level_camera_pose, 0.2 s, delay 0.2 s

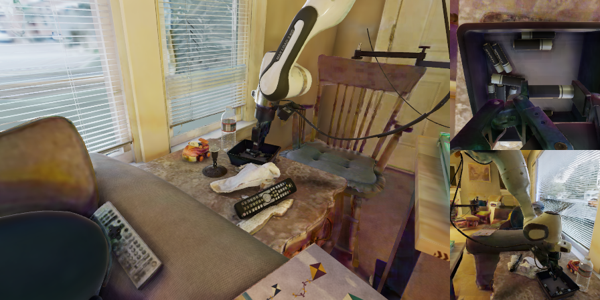R 134 397 912, -10 99 6, -49 1 -87, 50. Camera 476, 0 42 91, 100 -1 0
R533599478490599506451501413050

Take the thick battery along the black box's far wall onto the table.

R547596469494600504452501412010
